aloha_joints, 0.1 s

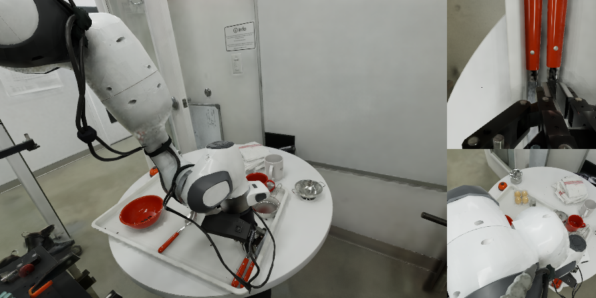R joints -19 46 -7 -117 -7 167 -20, 515 -269 26, 1 -13 -99, -7 99 -14, 10. Camera 136 -516 578, 72 54 -43, 54 -83 -14
[-0.331, 0.811, -0.128, -2.035, -0.120, 2.915, -0.356, 0.12]

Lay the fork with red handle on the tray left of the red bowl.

[-0.309, 0.709, -0.140, -2.104, -0.121, 2.878, -0.347, 0.00]
